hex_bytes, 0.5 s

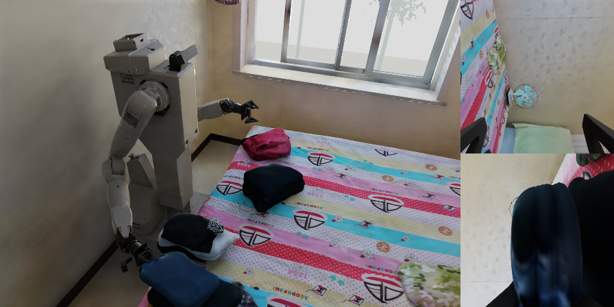R -322 1220 944, 74 1 -67, -1 100 1, 22. L 158 971 1829, 82 -1 -57, -1 -100 0, 84. Camera 1375, 0 56 83, 100 0 0

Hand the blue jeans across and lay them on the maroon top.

7B15E27DF800800800FFF78179783280E7AB7EE101
